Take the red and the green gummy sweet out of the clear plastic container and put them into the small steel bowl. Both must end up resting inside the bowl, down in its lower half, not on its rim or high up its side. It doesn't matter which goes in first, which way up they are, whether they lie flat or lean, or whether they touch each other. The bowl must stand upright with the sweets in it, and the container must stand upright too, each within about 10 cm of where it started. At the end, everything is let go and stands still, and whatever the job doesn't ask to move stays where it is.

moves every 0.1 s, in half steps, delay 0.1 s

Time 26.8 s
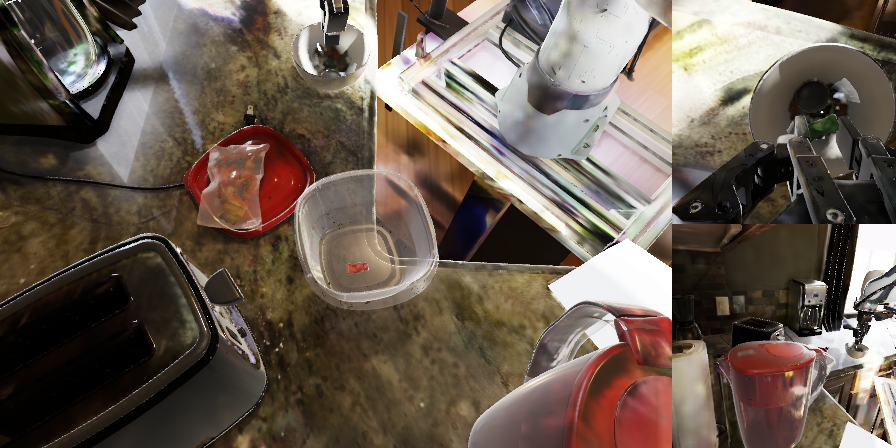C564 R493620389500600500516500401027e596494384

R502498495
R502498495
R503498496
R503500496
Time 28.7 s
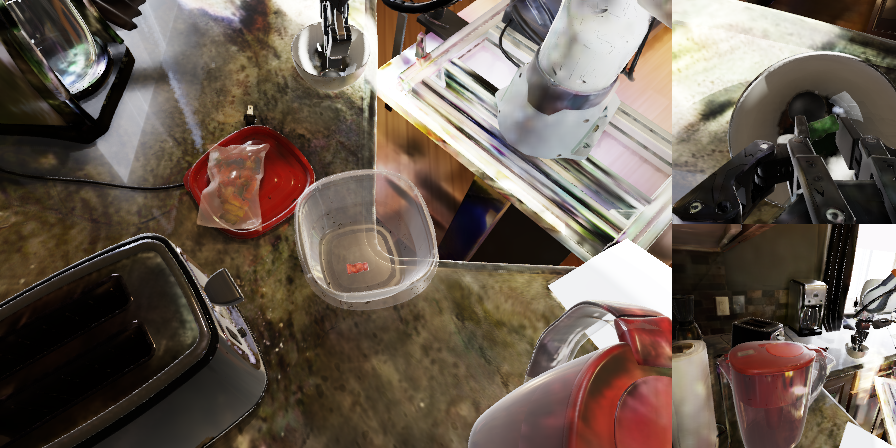C564 R494631386499600499515499401027e587493383

R491538509
R493534508
R494532506
R494532506
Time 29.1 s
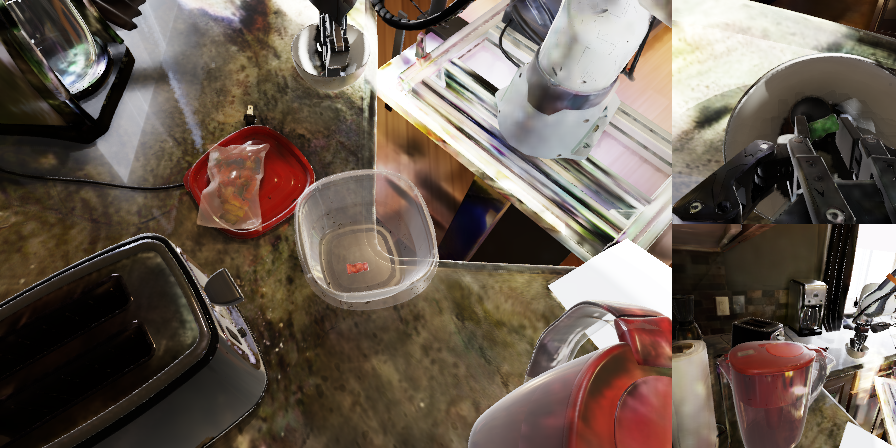C564 R493635387500600499515500401027e583492382

R494530506
R495524507
R495518507
R495514507
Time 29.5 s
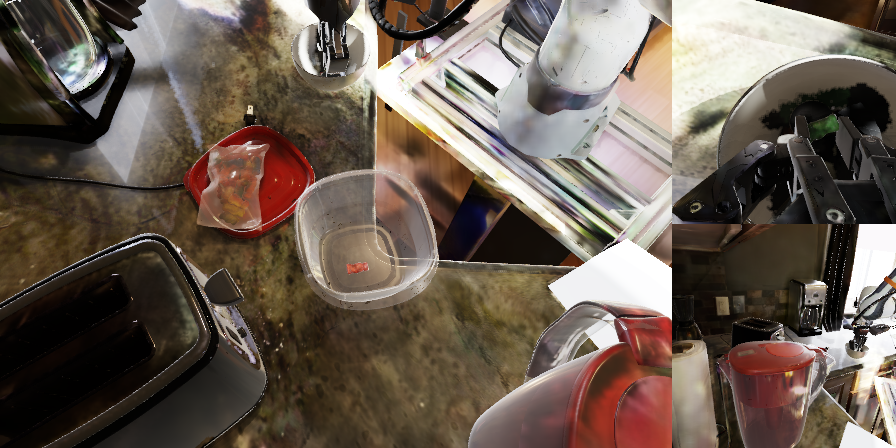C564 R493637387500600500515500401027e580492382

R495510507
R495508507
R496506505
R495504503
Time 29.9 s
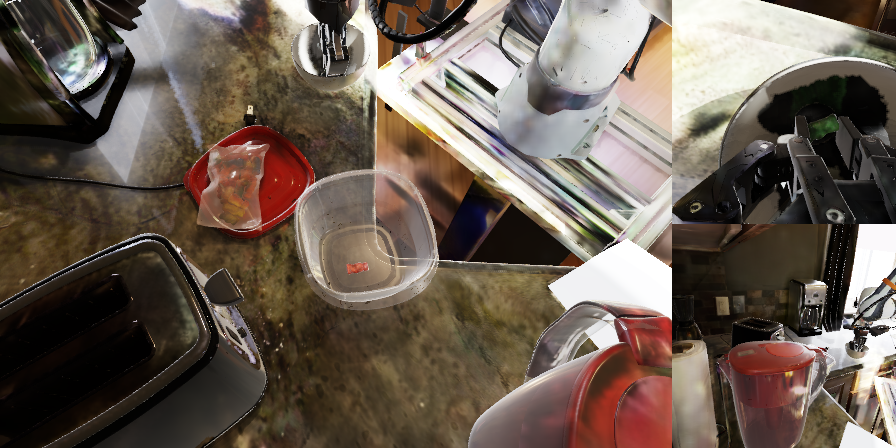C564 R493638387500600500516500401027e578492381

R494500501
R496498500
hold
hold
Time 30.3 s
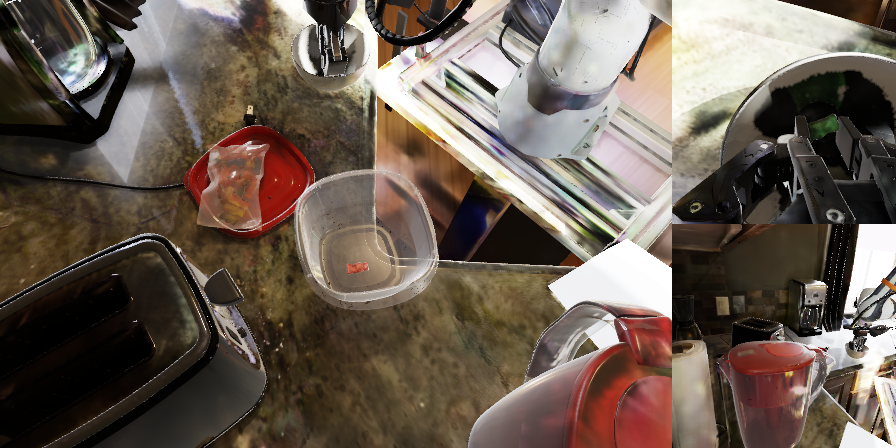C564 R492638387500600500516500401027e577492381

hold
hold
R503500501500502500516
R503500501500502500516
R503500501500502500516
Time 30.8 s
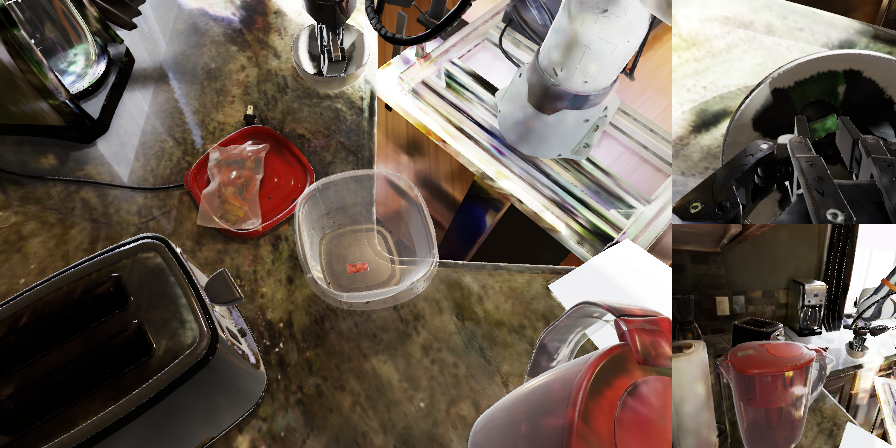C564 R492638387500600500516500401039e577492381

R503500501500502500508
hold
hold
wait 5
R502480499
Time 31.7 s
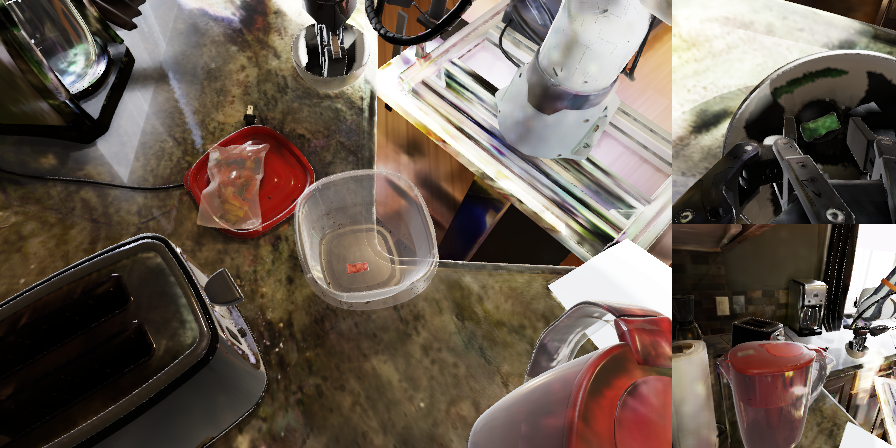C564 R492638387500600500515500401043e578492381

R502460499
R503416494
R503376489
R505364459
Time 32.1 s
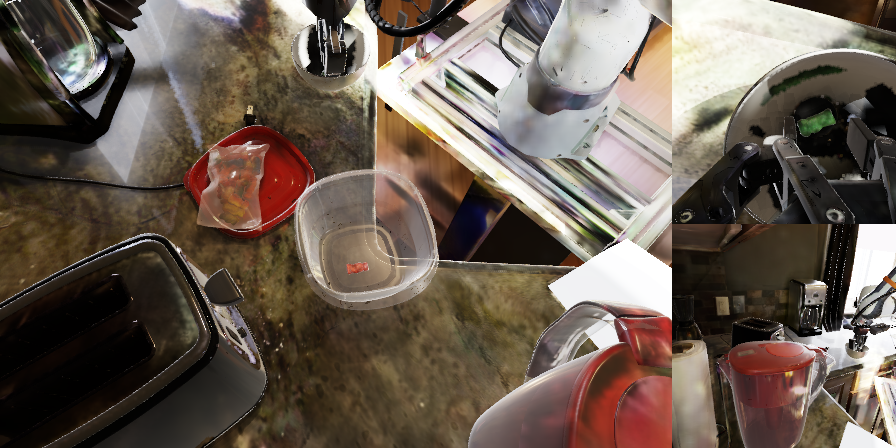C564 R492633387501600499514499401043e584493382

R510368429
R516406410503500501500
R520440401
R518468398
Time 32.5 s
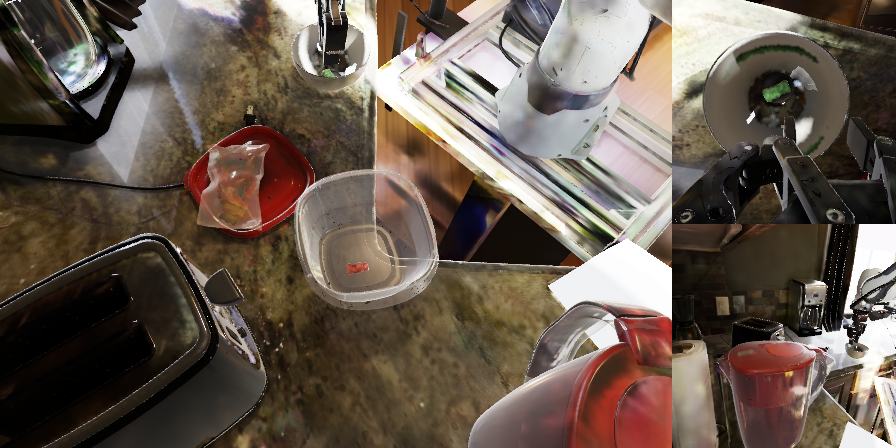C564 R493617376499600499514499401043e597494384

R520484397
R520490397
R520490397501500497500
R520490397
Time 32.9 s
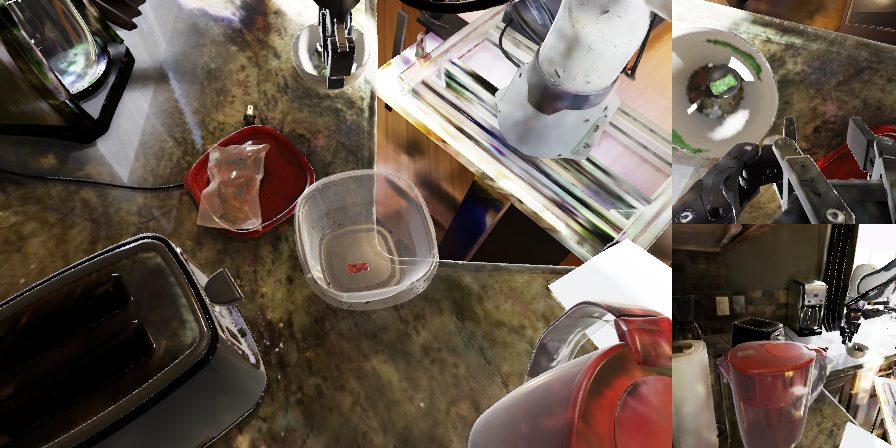C564 R494615361499600499514499401043e600494384

R518488398499502498500
R516486398
R514488398
R510488395
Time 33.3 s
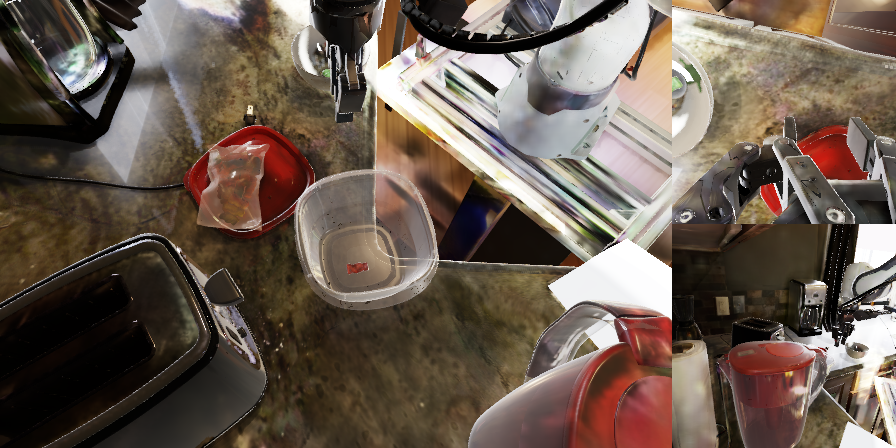C564 R497614347499600497513497401043e599494383

R507492394
R506496392503502496500
R504502392
R504504392
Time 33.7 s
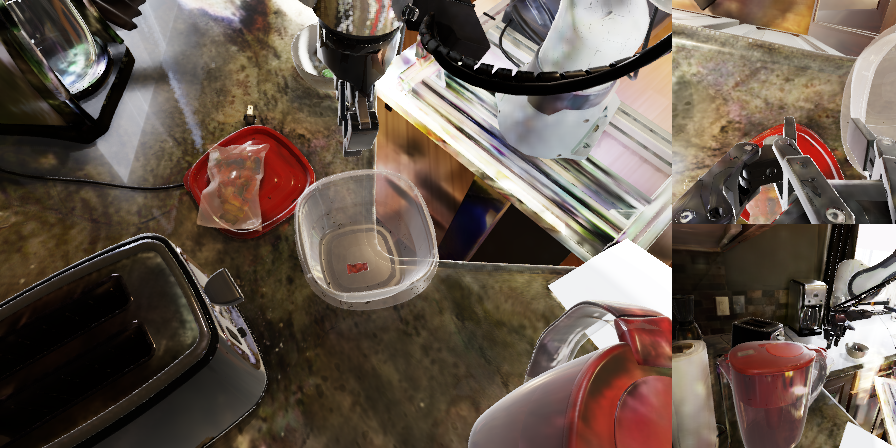C564 R499613332499600497512497401043e596494382

R503508394
R502510402
R500512411499500498500
R497512422
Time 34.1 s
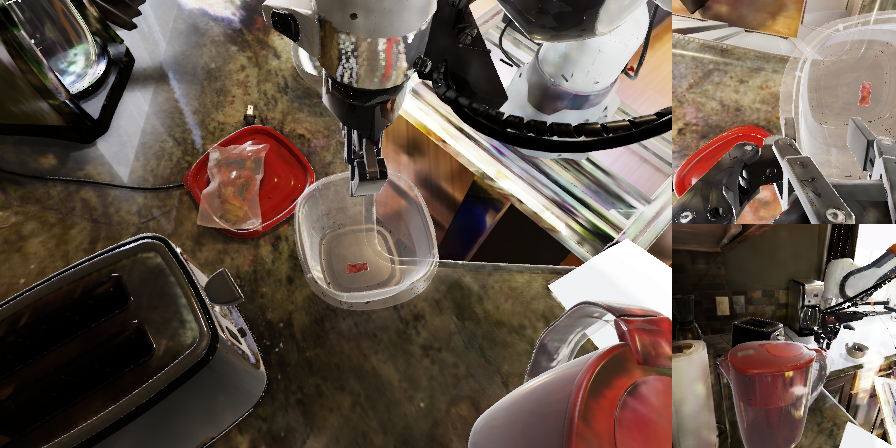C564 R500614320500600498512498401043e591493378

R497510434
R496508450
R497506456
R496506459
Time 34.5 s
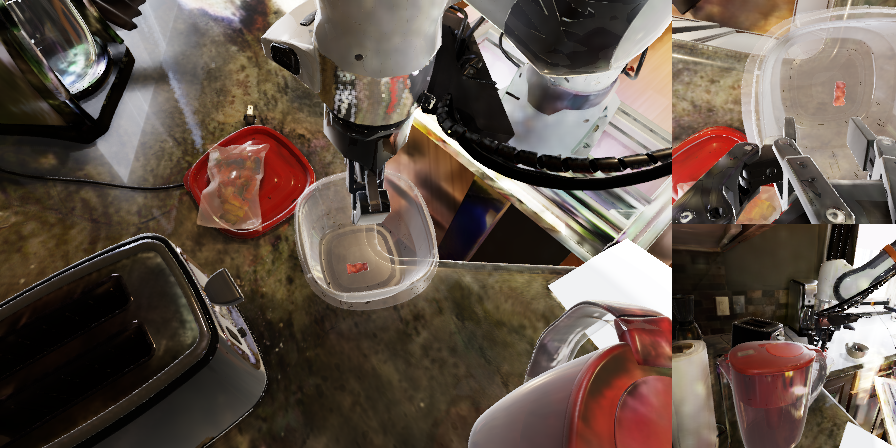C564 R500615313500600498512498401043e587492375

R499504460
R499506460
R499506460
R499506460
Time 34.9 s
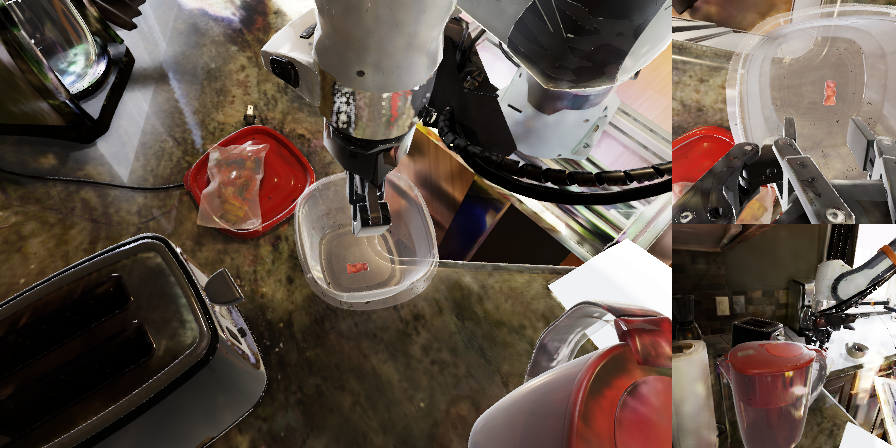C564 R501615311500600498512498401043e586492374

R498506462
R499504469
R499504473
R499502478
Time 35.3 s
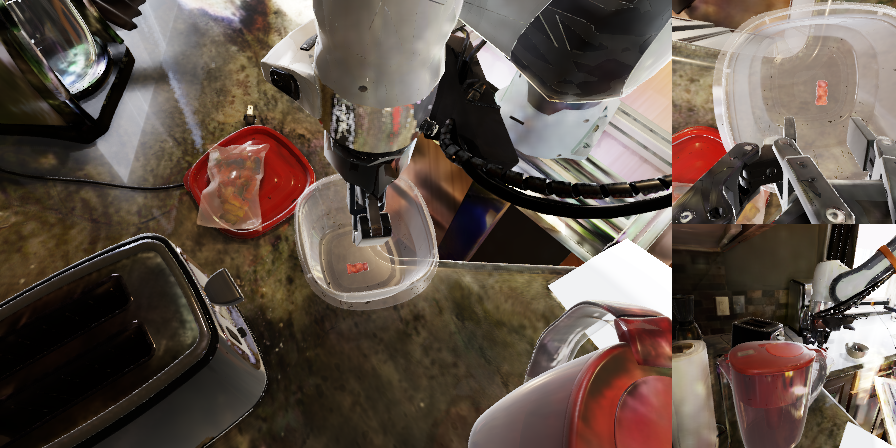C564 R501615309500600498512498401043e585492373

R498502479
R498502479
R500502479
R500502482
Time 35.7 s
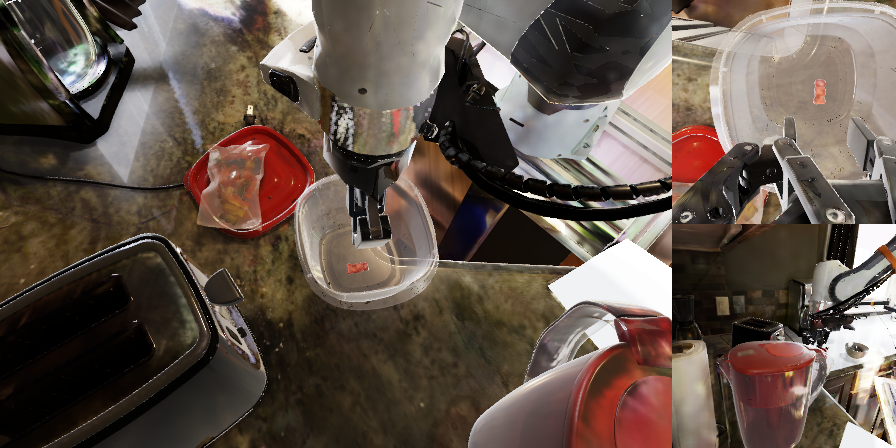C564 R500615308500600497512497401043e584492373

R501502488
R499502494
hold
hold
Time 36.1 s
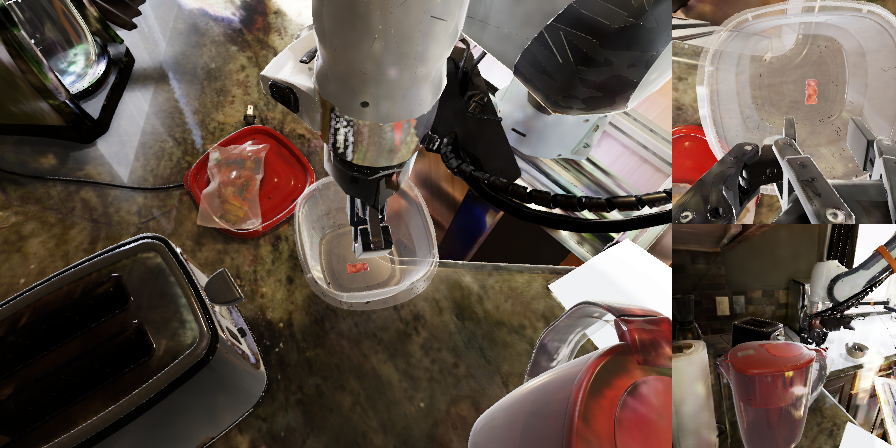C564 R500616306500600497512497401043e583492372

hold
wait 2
R499528503
R499558503
R502582504
